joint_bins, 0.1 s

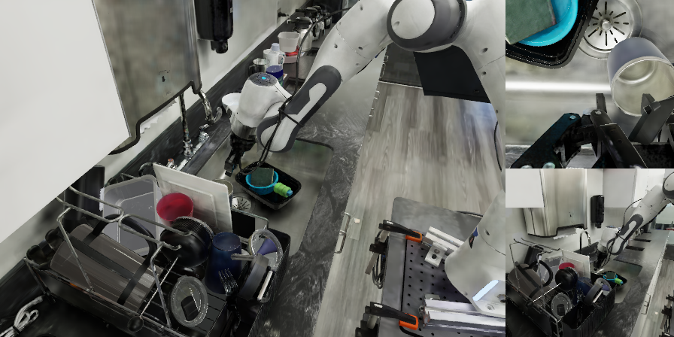R joints -35 49 20 -102 -31 164 2, 693 -163 13, 31 -1 -95, -3 100 -2, 40. Camera 308 590 705, 29 -71 -63, -92 -38 0

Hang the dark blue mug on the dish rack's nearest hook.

127 128 129 128 129 128 127 117
